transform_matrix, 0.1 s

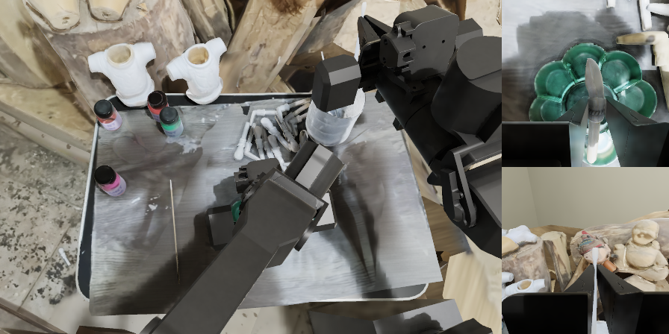R 416 -184 279, 97 9 -21, 8 -100 -1, 1. L 265 -36 25, 22 -2 -97, -6 -100 1, 13. Camera 148 27 671, 31 -9 -95, -24 -97 1
right matrix: 0.208 0.084 0.974 0.416 0.003 -0.996 0.086 -0.184 0.978 -0.015 -0.208 0.279; gripper: 0.001
left matrix: 0.974 -0.055 0.222 0.265 -0.052 -0.998 -0.021 -0.036 0.222 0.009 -0.975 0.025; gripper: 0.013

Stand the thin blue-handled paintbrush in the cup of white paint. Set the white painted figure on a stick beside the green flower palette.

right matrix: 0.181 0.085 0.980 0.431 0.002 -0.996 0.086 -0.182 0.983 -0.013 -0.180 0.281; gripper: 0.000
left matrix: 0.973 -0.054 0.223 0.265 -0.051 -0.998 -0.022 -0.036 0.223 0.010 -0.975 0.025; gripper: 0.000
